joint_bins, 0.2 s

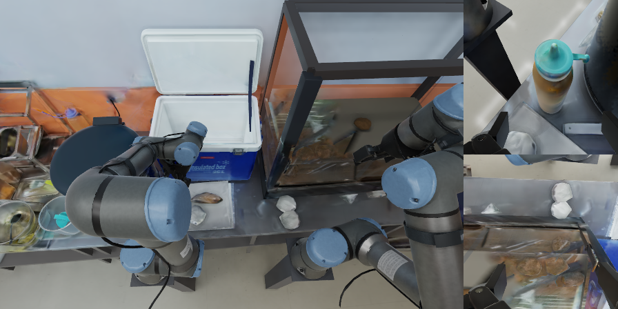R joints -75 -43 -102 -115 88 189, 189 -400 628, 18 1 -98, -10 100 0, 87. L joints -95 -92 -128 -79 114 -141, 285 258 271, -41 45 -80, 77 64 -3, 88. Camera -164 24 1234, 54 -3 -84, -3 -100 2

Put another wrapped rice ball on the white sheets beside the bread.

128 128 128 128 128 128 254 99 115 132 145 119 157 255
